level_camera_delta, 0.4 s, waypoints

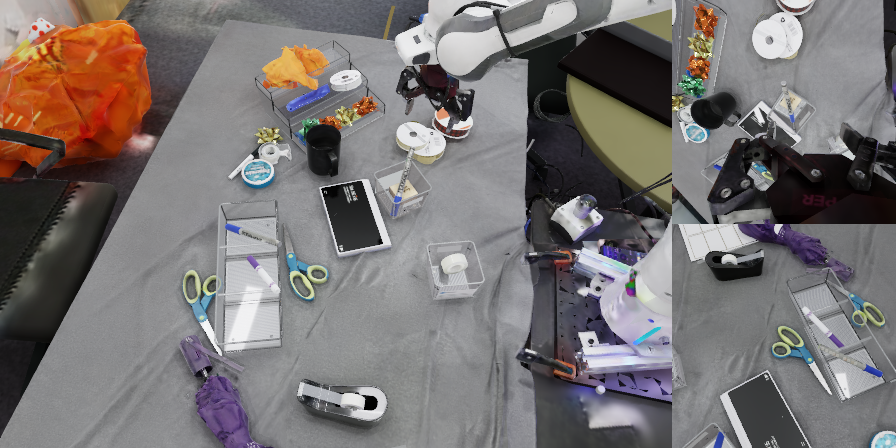R 188 784 798, -3 100 -1, 84 2 -53, 88. Camera 1019, 0 82 57, 100 0 0

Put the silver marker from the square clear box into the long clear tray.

R486584543502474496500
